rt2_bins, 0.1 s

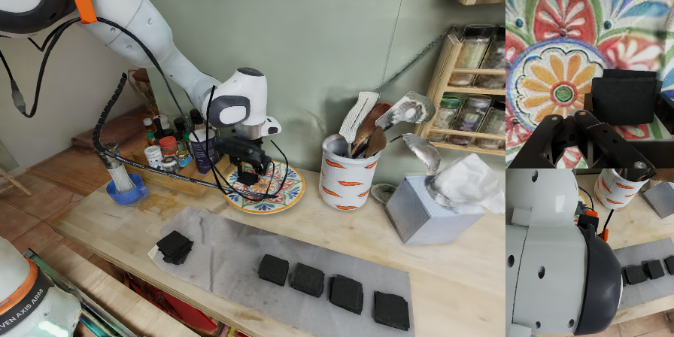R 577 -170 22, 0 11 -99, -2 99 11, 64. Camera 34 -536 524, 68 44 -58, 49 -87 -7

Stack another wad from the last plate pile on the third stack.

0 128 128 128 128 128 128 157
